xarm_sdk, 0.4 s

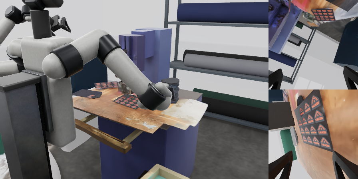R 481 -114 63, 38 80 -46, -20 -42 -89, 60. L 275 254 422, 79 1 -61, -33 85 -41, 89. Camera -492 -701 534, 79 52 -34, 55 -83 0
right.set_servo_cartesian([480.5, -114.0, 63.4, -117.7, 0.0, -25.3])
right.set_gripper_position(564)
left.set_servo_cartesian([274.6, 253.7, 422.2, -146.1, 42.7, -134.2])
left.set_gripper_position(839)

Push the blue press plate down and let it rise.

right.set_servo_cartesian([485.7, -108.5, 79.3, -118.7, -1.5, -23.0])
right.set_gripper_position(407)
